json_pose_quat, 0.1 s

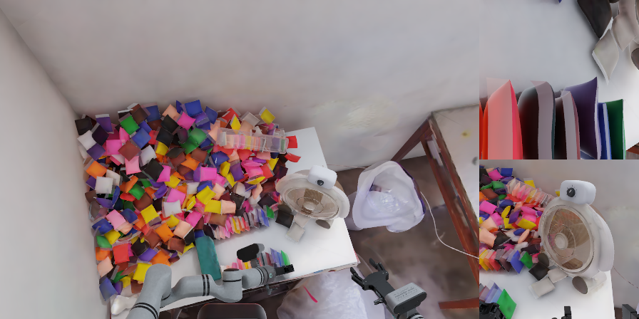R 236 -422 207, 77 30 -56, 37 -93 1, 64. L 267 -227 16, 22 -67 -71, 11 -70 70, 0. Camera 64 -21 1300, 45 -2 -89, -2 -100 1
{"right": {"position": [0.236, -0.422, 0.207], "rotation": [0.085, -0.868, -0.169, -0.459], "gripper": 0.064}, "left": {"position": [0.267, -0.227, 0.016], "rotation": [0.373, 0.919, 0.095, 0.082], "gripper": 0.000}}

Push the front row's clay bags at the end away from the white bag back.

{"left": {"position": [0.291, -0.222, 0.016], "rotation": [0.373, 0.919, 0.092, 0.086]}}
